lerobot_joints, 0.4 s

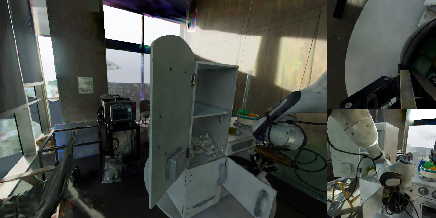R joints 16 -2 -54 -149 15 152 16, 377 -261 274, 16 7 -98, 91 37 18, 3. Camera 47 490 759, 87 -43 -23, -44 -90 3
{"j1.pos": 15.9, "j2.pos": -2.3, "j3.pos": -53.5, "j4.pos": -148.6, "j5.pos": 15.2, "j6.pos": 151.5, "j7.pos": 16.3, "grip.pos": 4}

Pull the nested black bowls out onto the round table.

{"j1.pos": 15.9, "j2.pos": -1.2, "j3.pos": -53.2, "j4.pos": -148.2, "j5.pos": 15.7, "j6.pos": 151.5, "j7.pos": 16.2, "grip.pos": 0}
